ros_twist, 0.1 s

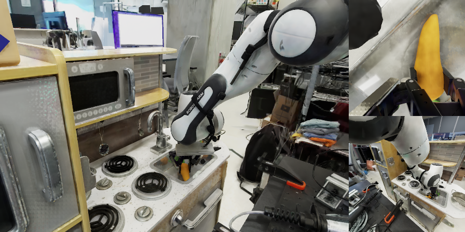R 680 -200 21, 6 -6 -100, 64 77 -1, 34. Camera 248 400 552, 59 -71 -37, -76 -65 4

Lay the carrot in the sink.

twist: {linear: {x: 0.014, y: -0.001, z: -0.003}, angular: {x: -0.04, y: -0.01, z: 0.00}}
gripper: {position: 0.060}
